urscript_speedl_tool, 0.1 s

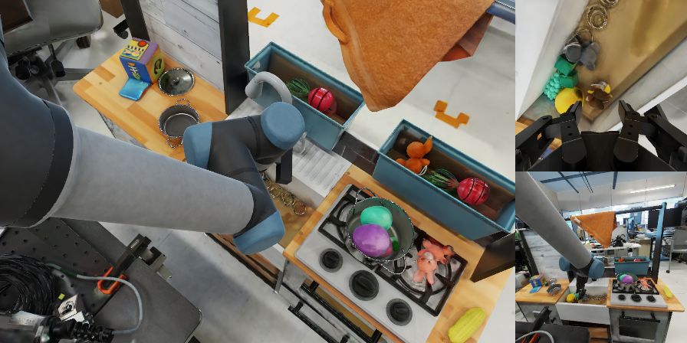R -55 763 380, -34 93 12, -5 11 -99, 52. Camera 772, 0 89 46, 100 0 0

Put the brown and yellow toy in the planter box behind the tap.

speedl(in_tool([0.019, -0.010, 0.046, -0.34, -0.09, 0.47]), a=5)
rq_move(100)
